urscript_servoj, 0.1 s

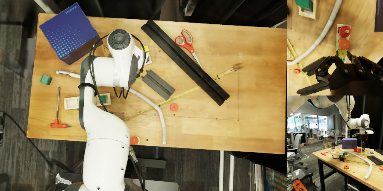R joints 4 49 -1 -74 0 123 68, 749 44 42, 0 0 -100, 91 42 0, 36. Camera 547 -51 1023, 6 1 -100, 12 -99 0
servoj([0.0706, 0.8512, -0.0149, -1.2852, 0.0045, 2.1415, 1.1819])
rq_move(146)

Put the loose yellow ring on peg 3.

servoj([0.0700, 0.8593, -0.0155, -1.2865, 0.0039, 2.1516, 1.1808])
rq_move(255)
